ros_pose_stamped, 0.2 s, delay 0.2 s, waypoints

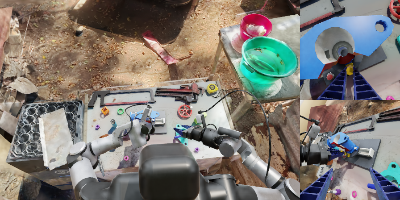R 342 -146 191, 55 71 -45, 37 -69 -63, 76. L 398 27 103, 47 -21 -86, -40 -92 0, 14. Camera 18 17 1204, 44 -1 -90, -6 -100 -2
right_pose: {position: {x: 0.3421, y: -0.1458, z: 0.1911}, orientation: {x: -0.848, y: -0.056, z: -0.351, w: 0.393}}
right_gripper: {position: 0.0756}
left_pose: {position: {x: 0.3978, y: 0.0270, z: 0.1031}, orientation: {x: 0.943, y: -0.198, z: 0.260, w: 0.056}}
left_gripper: {position: 0.0143}

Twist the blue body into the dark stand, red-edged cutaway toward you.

right_pose: {position: {x: 0.3420, y: -0.1462, z: 0.1903}, orientation: {x: -0.849, y: -0.056, z: -0.350, w: 0.393}}
right_gripper: {position: 0.0759}
left_pose: {position: {x: 0.3978, y: 0.0269, z: 0.0918}, orientation: {x: 0.942, y: -0.201, z: 0.262, w: 0.055}}
left_gripper: {position: 0.0000}
